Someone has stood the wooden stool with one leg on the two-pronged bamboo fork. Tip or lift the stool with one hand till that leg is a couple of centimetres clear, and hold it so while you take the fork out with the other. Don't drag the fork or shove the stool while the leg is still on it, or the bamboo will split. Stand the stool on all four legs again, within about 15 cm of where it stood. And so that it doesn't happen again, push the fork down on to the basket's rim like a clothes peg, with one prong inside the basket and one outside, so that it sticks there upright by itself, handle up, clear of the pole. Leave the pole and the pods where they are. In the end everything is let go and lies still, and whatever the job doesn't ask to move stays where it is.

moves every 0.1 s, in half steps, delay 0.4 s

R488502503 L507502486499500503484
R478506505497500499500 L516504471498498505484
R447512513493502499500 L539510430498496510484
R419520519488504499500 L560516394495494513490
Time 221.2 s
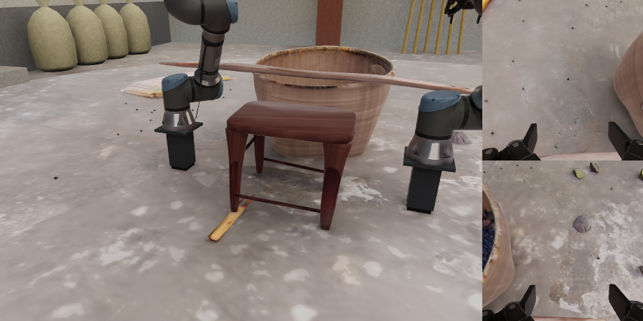C524 R715527640520587545593499462088 L449528756518588544591503459087

R380530529481506497500 L584524353494494516500
R349534539478506494500 L600530325491494515500
R322538542474508490500 L607536302492494512500
R305540543472510486500 L609540288491494510500
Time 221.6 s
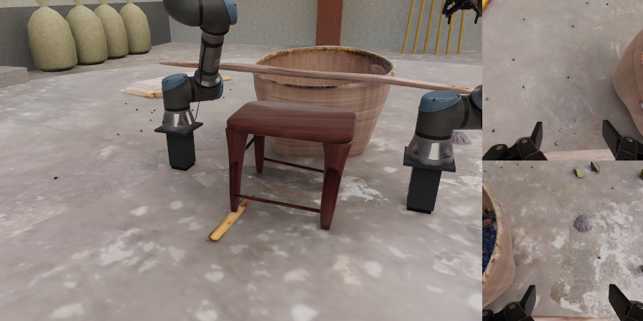C524 R713528641520587544592498462088 L451529753515588544591504459074

R291542536471510480500 L601542283492496506500
R282542527472512477500 L594544281493498503500
R277542511475512474500 L581542287495500502500
R276544498476514471500 L572542291494502501500
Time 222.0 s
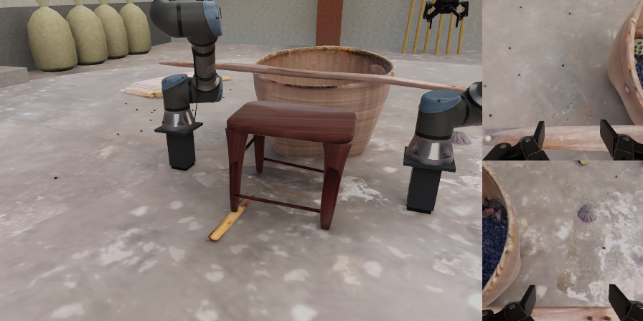C524 R696532645522591535591494460088 L462532733509591541592509461071

R278544478482514469500 L560540299496504500500
R279544465485512467500 L553538304496506500500
R282544441491512469500 L545540305497506499500
R286542426495510469500 L541540307497508499500
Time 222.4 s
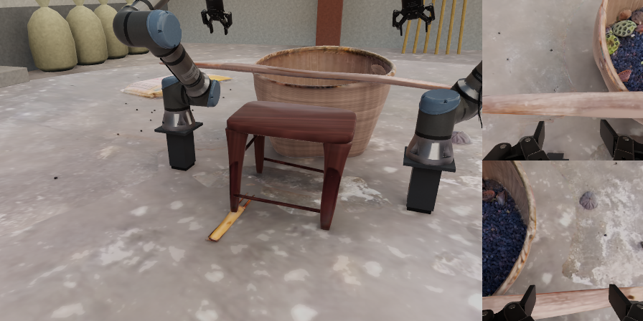C524 R670537649531592523588481457088 L475537707507592538592509462071

R294540405502506471500 L535542303499508498500
R302538389508504473500 L531544298500508496500
R314536370514500476500 L525548285500508496500
R323534357518498481500 L521552276502508495500
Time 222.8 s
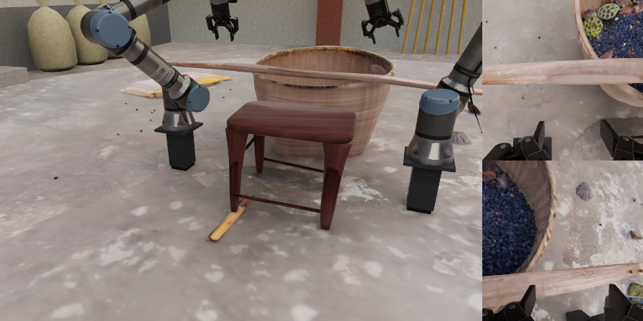C524 R643543646543589514583467454088 L482542683508593536591508460071

R336534343522494486500 L512556265504506494500
R347532332524490489500 L504560258505506496500
R361532319526488495500 L494564253507504495500
R372532310527484497500 L485568253507504495500
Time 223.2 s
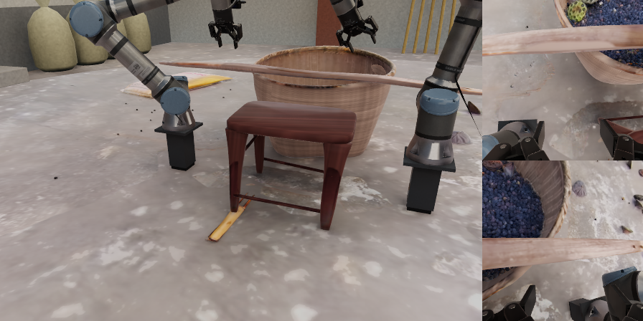C524 R619548633554583515577459452088 L487547659510593535590506457071

R388534300529482500500 L477572254508502494500
R398536294528480505500 L470576255508500494500
R411540290529480507500 L465582257510500493500
R420544286528480509500 L461586259512498493500
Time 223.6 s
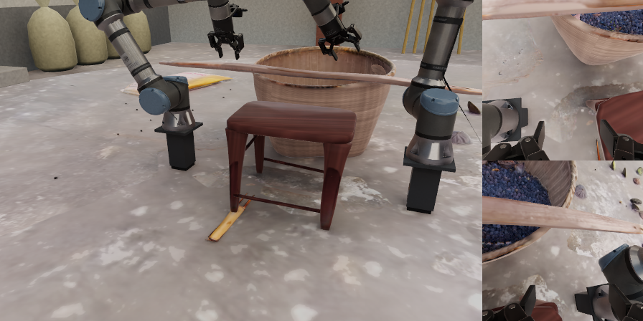C524 R600552614557579525577460451088 L488554630513592536589506455071

R430550284529478511500 L460594262512498493500
R437554283529478511500 L461600264514496492500
R444562284529478511500 L463610269513496490500
R446568285531480510500 L465616273513496490500
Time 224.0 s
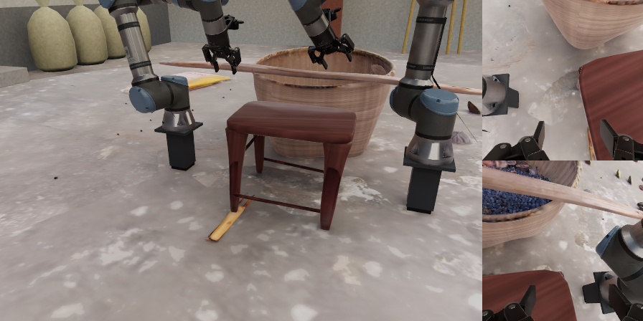C524 R586556590553575538581466453088 L486563601515591539589505454071

R450580288531480510500 L467628278515496489500
R451590290532482508500 L468638284515496489500
R454604297534482507500 L470652294515496489500
R457616305536484506500 L472664304515496489500
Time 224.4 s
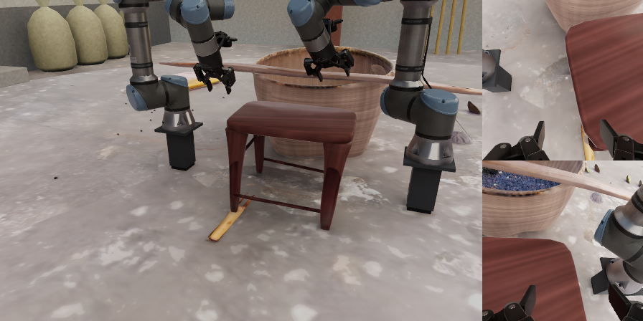C524 R578562564546572552587476457088 L481574573517588545590505456071

R462634316536484506500 L474678317515498489500
R465648327537486505500 L476690327513498490500
R471666345537486505500 L478702346513498490500
R475680360537486505500 L479714358513498490500
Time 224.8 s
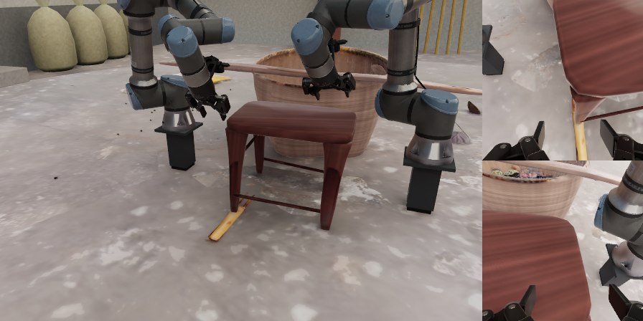C524 R572572539539566564591484461088 L478590547520584550591504458071

R484692389537488504500 L484722380511496491500
R490698413535488504500 L488728398511496491500
R499682452529490502500 L492712427510498493500
R505662487525492502500 L495696450508498494500
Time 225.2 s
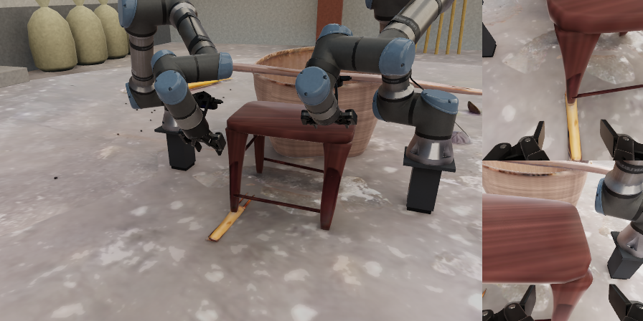C524 R567589518534556576593492465088 L475612525523580555591502459071

R509620509518494501500 L499654472505498496500
R511586526511496500500 L501618488
R510552522506498499500 L500576496
R507530516 L500546500
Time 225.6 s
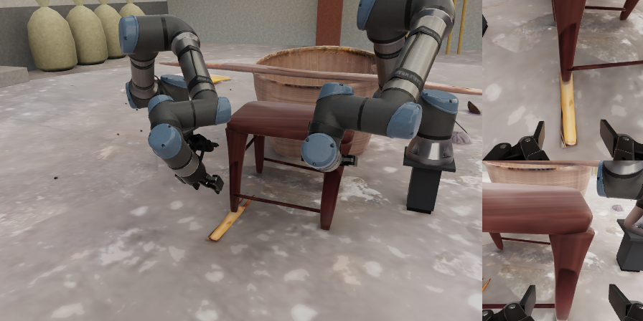C524 R566612507529544585595498469088 L474638512525577559592501460071

R504516509 L500526500
R502508505 L500514500
R502506504 L500508500
L500506500
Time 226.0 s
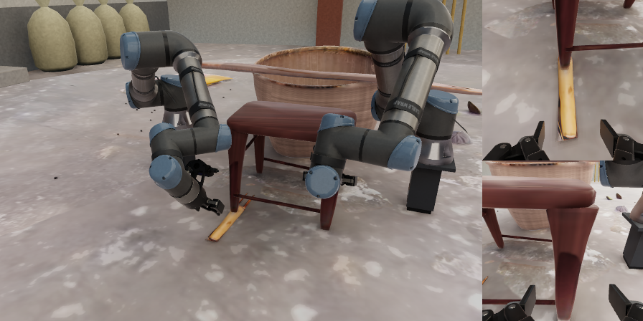C524 R567624508527540588595500470088 L474654510526575561592500461071

hold
hold
hold
hold
